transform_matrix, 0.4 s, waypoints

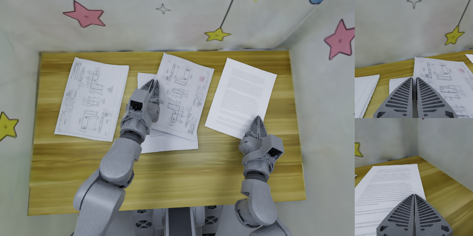R 468 -307 16, 76 -38 -53, -45 -89 -1, 0. L 608 80 51, 81 -22 -54, -26 -97 0, 8. Base. Camera 394 31 637, 14 -5 -99, -4 -100 5
right matrix: 0.470 -0.455 0.757 0.468 -0.250 -0.891 -0.380 -0.307 0.847 -0.010 -0.532 0.016; gripper: 0.000
left matrix: 0.522 -0.258 0.813 0.608 -0.141 -0.966 -0.216 0.080 0.841 -0.002 -0.540 0.051; gripper: 0.008
base: 0.000 0.000 0.000

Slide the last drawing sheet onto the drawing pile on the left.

right matrix: 0.477 -0.452 0.754 0.466 -0.244 -0.892 -0.380 -0.305 0.844 -0.003 -0.536 0.034
left matrix: 0.527 -0.231 0.818 0.605 -0.127 -0.973 -0.193 0.137 0.840 -0.002 -0.542 0.050; gripper: 0.000
